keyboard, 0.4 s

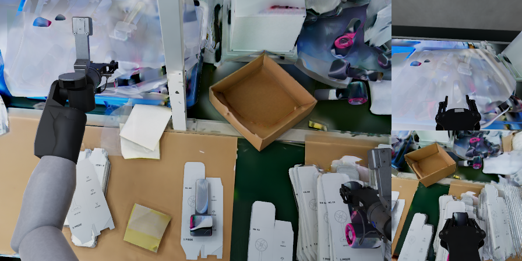R 393 958 246, -3 82 57, 100 1 4, 30. L -270 960 614, 0 69 72, 100 0 0, 55. Camera 1052, 0 92 39, 100 0 0

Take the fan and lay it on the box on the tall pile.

R> d7 f35 s6 x30 L> a2 w1
